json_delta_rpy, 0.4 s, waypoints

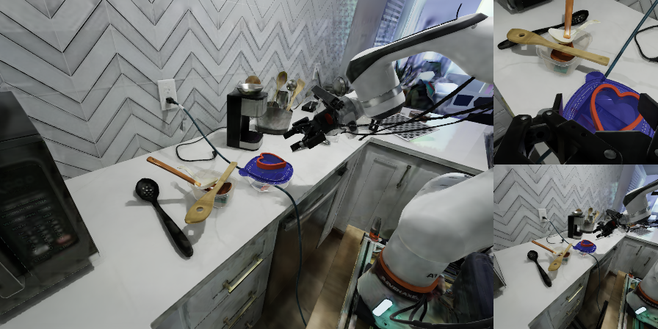R 405 -99 184, 62 57 -54, 68 -73 0, 86. Camera 153 501 488, 48 -70 -53, -81 -59 5

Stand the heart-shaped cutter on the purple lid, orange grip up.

{"done": true}
